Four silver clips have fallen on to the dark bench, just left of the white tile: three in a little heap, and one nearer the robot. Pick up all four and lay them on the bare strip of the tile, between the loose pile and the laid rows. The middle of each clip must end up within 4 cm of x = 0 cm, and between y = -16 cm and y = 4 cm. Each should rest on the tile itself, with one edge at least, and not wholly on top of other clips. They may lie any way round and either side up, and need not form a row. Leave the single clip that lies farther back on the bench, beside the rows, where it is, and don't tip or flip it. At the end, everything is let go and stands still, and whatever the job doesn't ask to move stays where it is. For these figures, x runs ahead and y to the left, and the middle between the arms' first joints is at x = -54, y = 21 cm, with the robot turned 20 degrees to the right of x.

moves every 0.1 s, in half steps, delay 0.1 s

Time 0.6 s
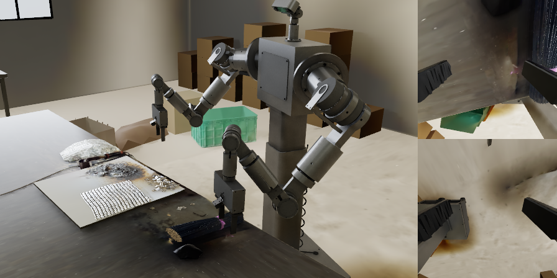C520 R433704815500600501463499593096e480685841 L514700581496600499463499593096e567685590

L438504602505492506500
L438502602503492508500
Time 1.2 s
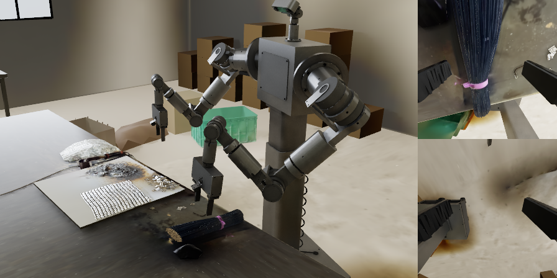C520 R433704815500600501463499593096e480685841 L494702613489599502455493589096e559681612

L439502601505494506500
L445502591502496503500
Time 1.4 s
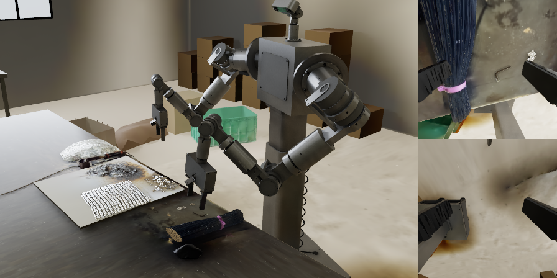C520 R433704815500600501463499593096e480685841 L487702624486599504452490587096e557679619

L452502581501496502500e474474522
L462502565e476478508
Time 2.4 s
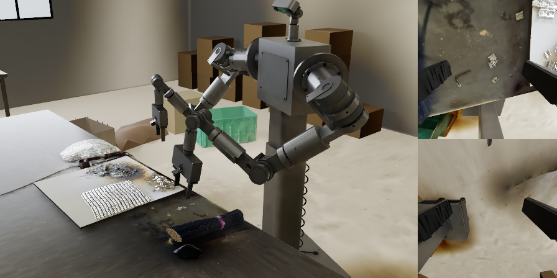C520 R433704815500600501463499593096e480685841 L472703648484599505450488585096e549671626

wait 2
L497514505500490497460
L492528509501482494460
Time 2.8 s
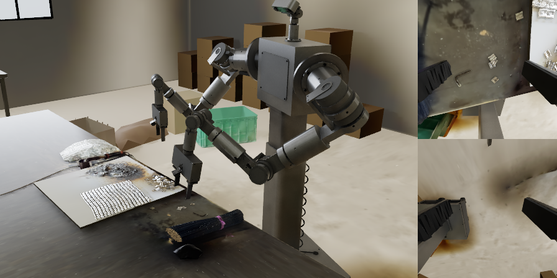C520 R433704815500600501463499593096e480685841 L472703648484599504448488585083e549671626

L487538513500460487460
L485544514501438482464e475472517
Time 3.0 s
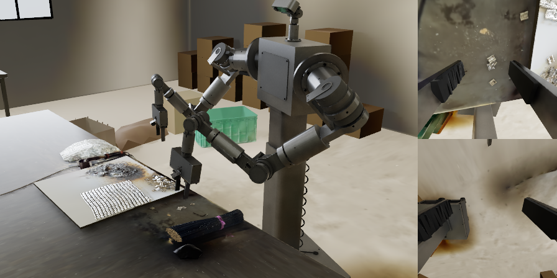C520 R433704815500600501463499593096e480685841 L471707649487599503438490578050e548670628

L488546514499438483484e472470509
L488548507496442482500
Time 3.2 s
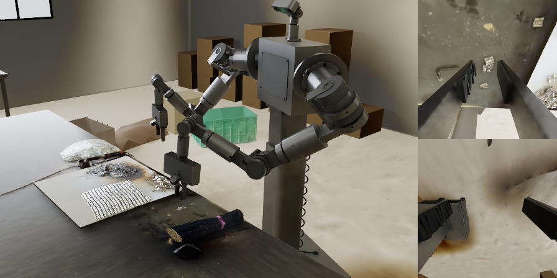C520 R433704815500600501463499593096e480685841 L470711651492600502424493565028e546668630

L492536506499466488500
L498524504500488497500
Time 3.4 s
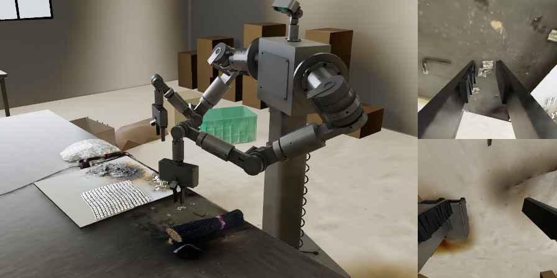C520 R433704815500600501463499593096e480685841 L469718651500600499410500544024e543664632

L500512500
Le497500490
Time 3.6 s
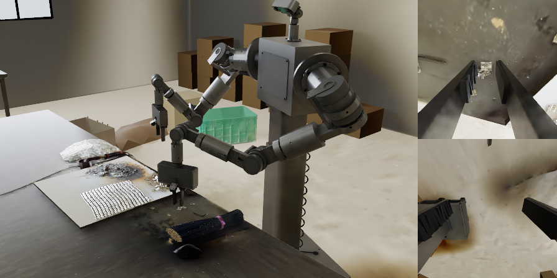C520 R433704815500600501463499593096e480685841 L468720652500600499409501541024e543663632

Le497500490
hold
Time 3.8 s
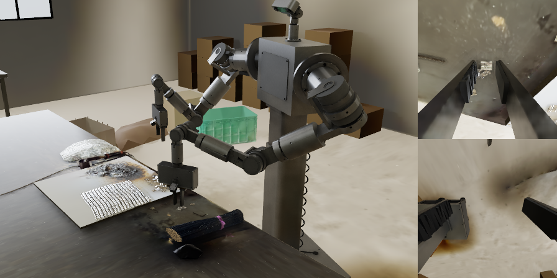C520 R433704815500600501463499593096e480685841 L468720652501600500409501541024e543664631

hold
hold
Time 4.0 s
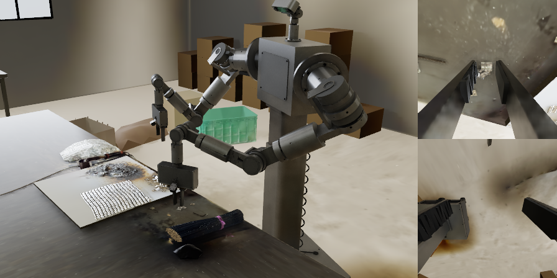C520 R433704815500600501463499593096e480685841 L468720652500600499409501541024e543664631

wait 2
L500510500
L500520500
L502520499
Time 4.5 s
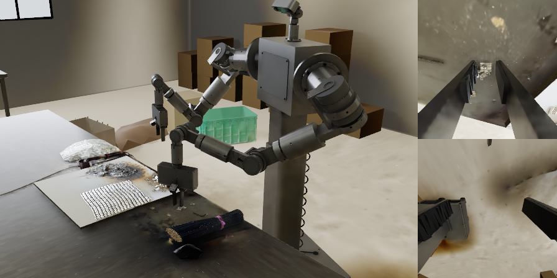C520 R433704815500600501463499593096e480685841 L468721652500600500409500541024e543664631

L502520499
L502516499e496502482
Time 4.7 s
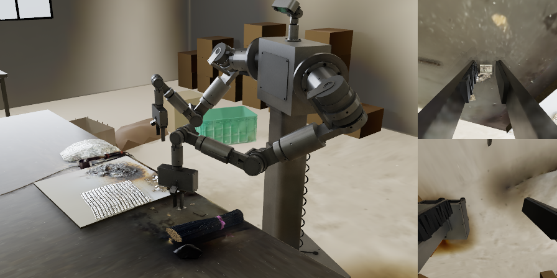C520 R433704815500600501463499593096e480685841 L468723652500600500409500541024e543664630

L502510499e494500479
L500506497
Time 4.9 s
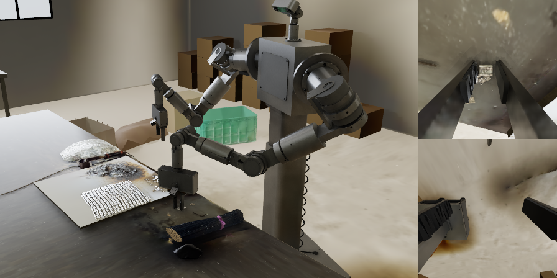C520 R433704815500600501463499593096e480685841 L468725652500600500409500541024e543665629

L500504500
L500502500499500498495
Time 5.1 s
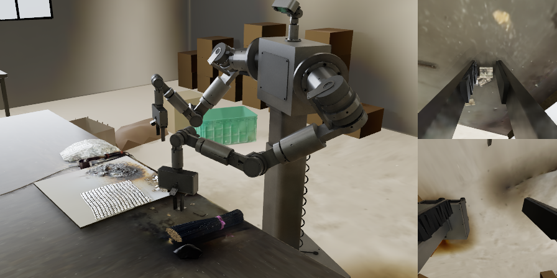C520 R433704815500600501463499593096e480685841 L468725652500600500409500541024e543665628

L500500500499500498495
L500500500500500500493
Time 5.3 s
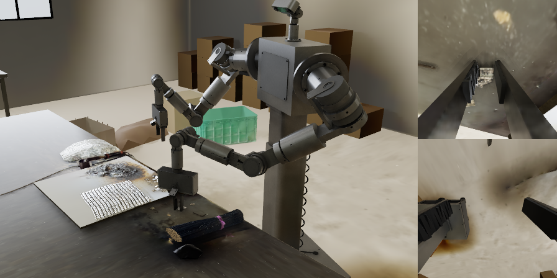C520 R433704815500600501463499593096e480685841 L468726652501600499409501541020e543664628

L500500500500500500493
L500500500500500500494
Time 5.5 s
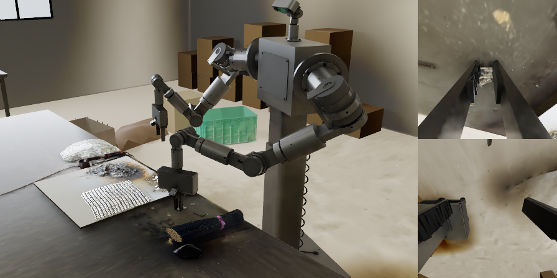C520 R433704815500600501463499593096e480685841 L468725652501600499409501541016e543664628

L500500500500500500494
L500502500500500500495
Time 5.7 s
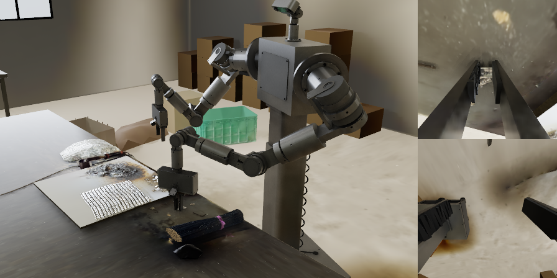C520 R433704815500600501463499593096e480685841 L468725652501600499409501541015e543664628

L500500500500500500507
hold
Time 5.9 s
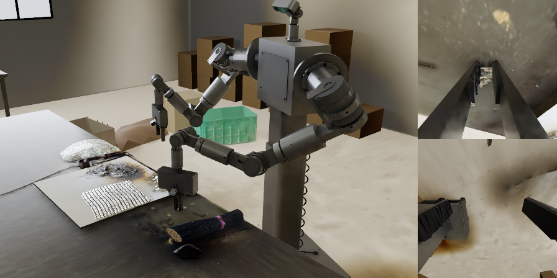C520 R433704815500600501463499593096e480685841 L468725652501600499409501541015e543664628

hold
hold
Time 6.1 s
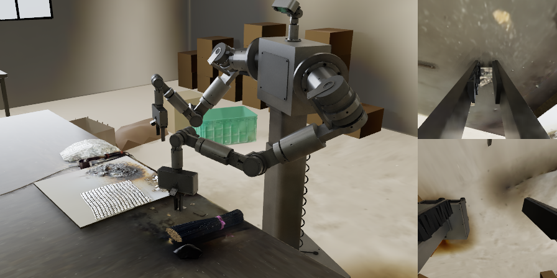C520 R433704815500600501463499593096e480685841 L468725652501600499409501541015e543664628

hold
L500488500
L500474500
L489454509502514506500
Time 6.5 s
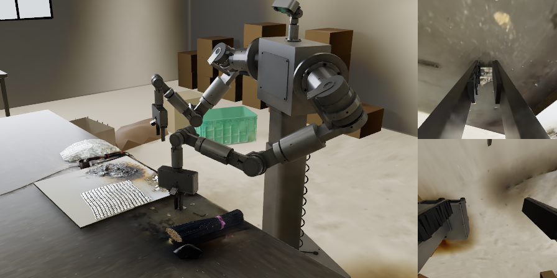C520 R433704815500600501463499593096e480685841 L469724652501600499409501541015e542664628

L480440516504528512500
L467456526504542518500e490494477
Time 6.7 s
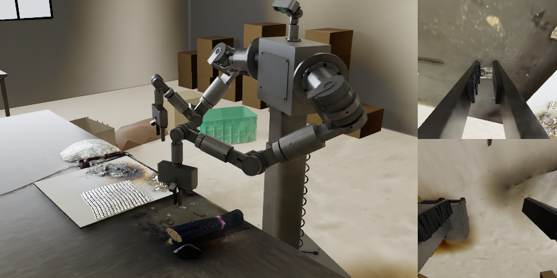C520 R433704815500600501463499593096e480685841 L468720653499600500411499545015e542663628

L456474534503554523500e491496472
L456486532500556526500
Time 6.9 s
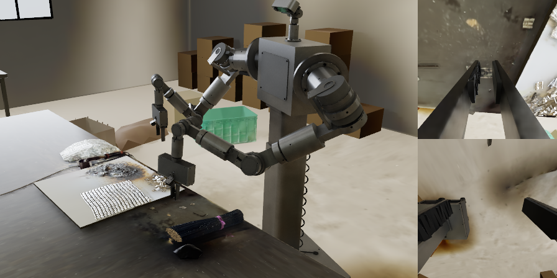C520 R433704815500600501463499593096e480685841 L463714657490599503423490563015e541663626

L459496532497556525500
L462500530494554525500
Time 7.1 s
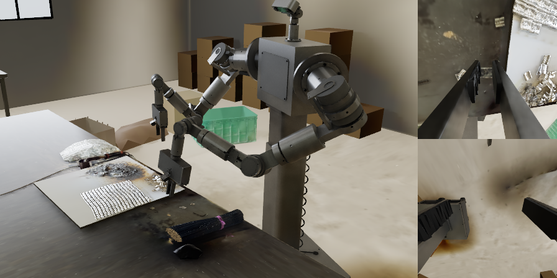C520 R433704815500600501463499593096e480685841 L459712659483598505436485575015e540663624

L462500530494554528500
L462502530491554527500
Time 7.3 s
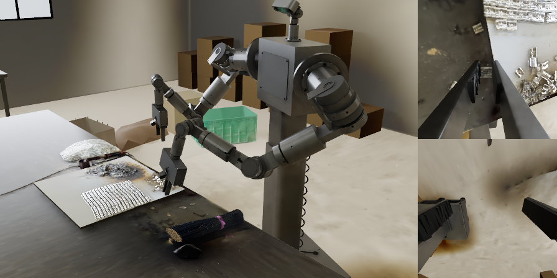C520 R433704815500600501463499593096e480685841 L453712664472596509461480590015e541664622

L464502528488552527500
L461500531487552528500e500502474
